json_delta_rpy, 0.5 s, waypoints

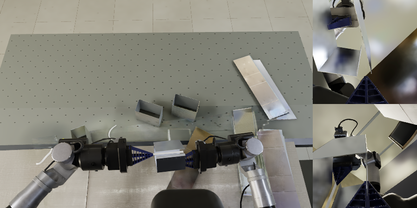R 312 -38 214, -10 100 1, -70 -6 -72, 2. L 311 57 314, 7 -100 -3, 69 3 73, 0. Camera 62 36 1174, 46 0 -89, -1 -100 0

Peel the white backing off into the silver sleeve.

{"right": {"position": {"x": 0.1, "y": 0.0, "z": 0.0}, "rotation": {"roll": 0.1, "pitch": 0.0, "yaw": -0.1}, "grip": 0.00}, "left": {"position": {"x": -1.3, "y": 13.9, "z": 0.8}, "rotation": {"roll": -1.6, "pitch": -0.1, "yaw": 0.9}}}
